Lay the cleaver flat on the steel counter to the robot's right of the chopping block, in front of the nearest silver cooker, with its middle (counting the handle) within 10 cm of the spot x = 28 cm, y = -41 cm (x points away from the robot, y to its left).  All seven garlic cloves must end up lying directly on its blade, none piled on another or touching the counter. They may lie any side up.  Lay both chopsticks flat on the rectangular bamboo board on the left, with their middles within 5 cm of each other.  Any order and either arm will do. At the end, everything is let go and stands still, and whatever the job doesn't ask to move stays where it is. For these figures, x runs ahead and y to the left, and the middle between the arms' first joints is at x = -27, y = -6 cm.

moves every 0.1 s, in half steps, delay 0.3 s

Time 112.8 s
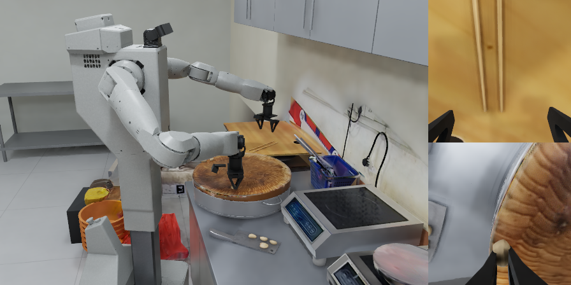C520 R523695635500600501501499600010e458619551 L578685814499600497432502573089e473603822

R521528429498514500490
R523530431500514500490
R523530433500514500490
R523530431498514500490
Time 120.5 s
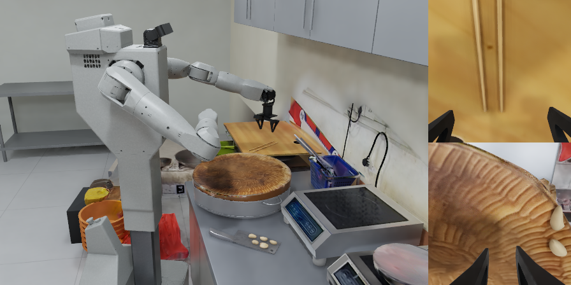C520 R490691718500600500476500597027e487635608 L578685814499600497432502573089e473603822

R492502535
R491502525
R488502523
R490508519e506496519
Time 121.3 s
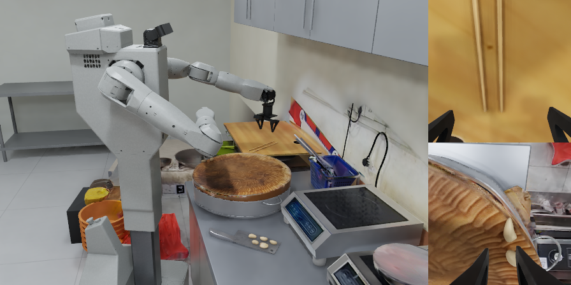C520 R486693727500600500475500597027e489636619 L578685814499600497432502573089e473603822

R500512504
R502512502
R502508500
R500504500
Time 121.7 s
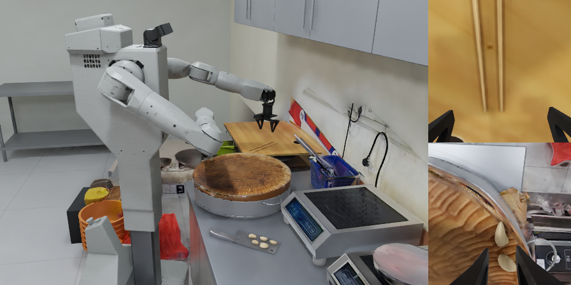C520 R486693729500600500476500597027e489636621 L578685814499600497432502573089e473603822

hold
hold
R502508500
R502514502
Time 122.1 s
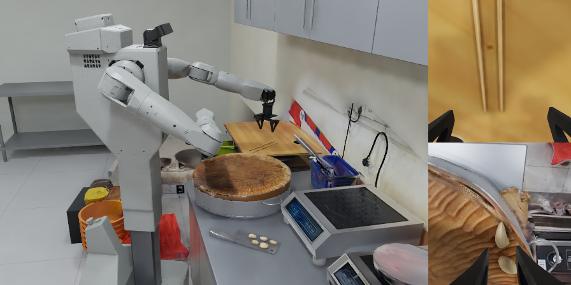C520 R486694729500600500476500597027e489636621 L578685814499600497432502573089e473603822

R502524500
R500530500
R498526500
R498522500e480528500
R500514502e480528500
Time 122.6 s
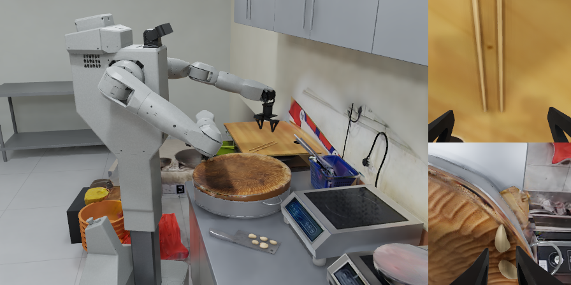C520 R487698729500600500477500597027e488638621 L578685814499600497432502573089e473603822

R496514500
R496508498500500500473
R498506498500500500473
R498504500500500500486
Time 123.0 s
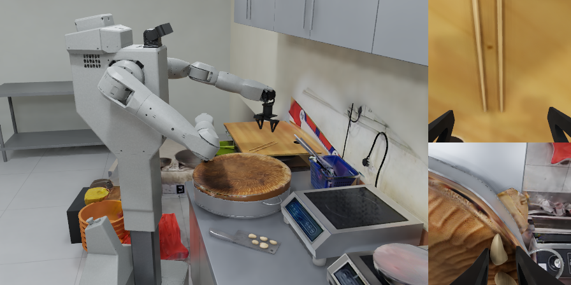C520 R486700730501600501476499597027e486641621 L578685814499600497432502573089e473603822

R498504502500500502491
R498504500500498502491
R500504500500500500491
R500486500
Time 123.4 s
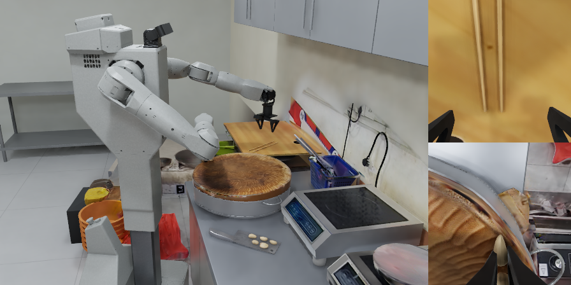C520 R486700730501600500476500597010e485641621 L578685814499600497432502573089e473603822

R500468500
R500454498
R502448500
R506464501
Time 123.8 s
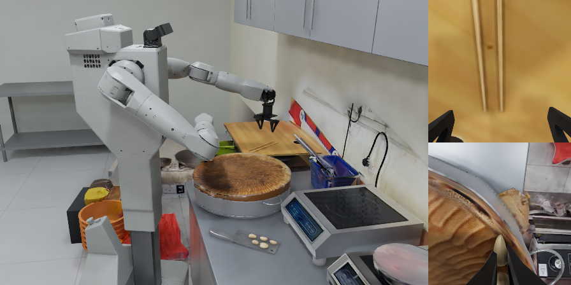C520 R485698730500600500475500597010e486640621 L578685814499600497432502573089e473603822

R504484500
R502492498
R500494498
hold
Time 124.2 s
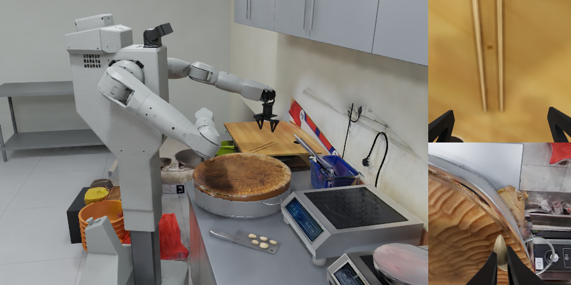C520 R487693730501600501475499597010e487639621 L578685814499600497432502573089e473603822

hold
hold
hold
hold
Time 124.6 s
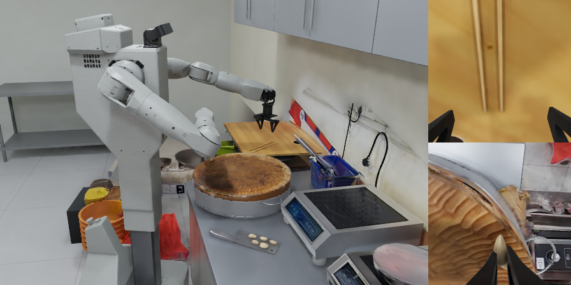C520 R486693730501600500475500597010e487639620 L578685814499600497432502573089e473603822

R505500485
R509500471
R519502448
R527504429
R532502422
R530500422500504500491
R527500427
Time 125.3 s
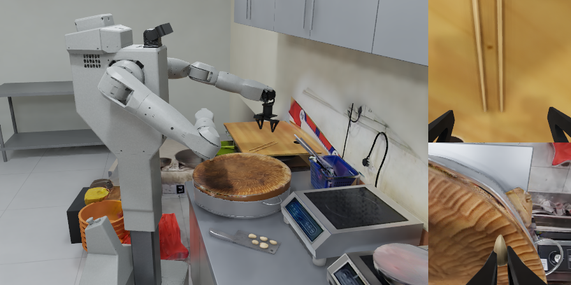C520 R488693722500600500475500597010e487638614 L578685814499600497432502573089e473603822

R525502427500506500491
R527502427500506500491
R527502427500506500491
R527500427500506500491
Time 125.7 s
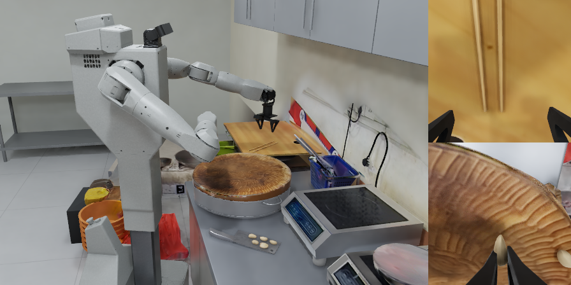C520 R493693706500600500478500598010e484635598 L578685814499600497432502573089e473603822

R526500425500508500491
R526500425500508500491
R526502425500506500491
R525502427500506500491
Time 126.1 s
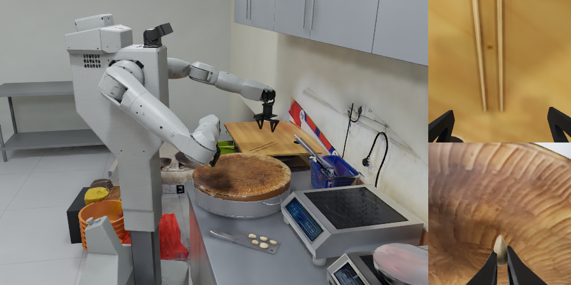C520 R497693694500600500482500598010e481632587 L578685814499600497432502573089e473603822

R525500427500508500491e464492441
R527500427500508500491e460492442
R524502425500506500491
R518508424500506500491
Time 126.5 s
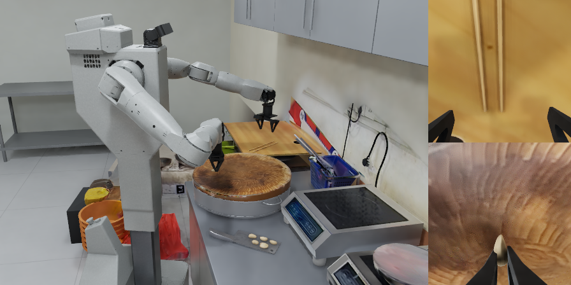C520 R502693681500600500486500599010e476629576 L578685814499600497432502573089e473603822

R520506425500506500491
R524504425500506500491
R527502427500508498491
R526502425500508498491
